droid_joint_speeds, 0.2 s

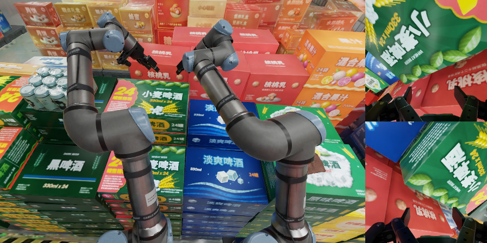R joints -69 -121 -52 -71 114 169, 755 21 1316, 22 53 -82, -64 71 28, 80. L joints -74 -125 -39 -107 55 -120, 768 175 1321, 16 -55 -82, 72 64 -29, 80. Camera -88 29 1857, 67 -1 -74, 1 -100 2

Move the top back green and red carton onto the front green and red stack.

[0.07, -0.07, 0.07, 0.03, 0.00, 0.04, 0.09, 0.04, -0.07, 0.10, -0.10, -0.03, 0.12, 0.09]
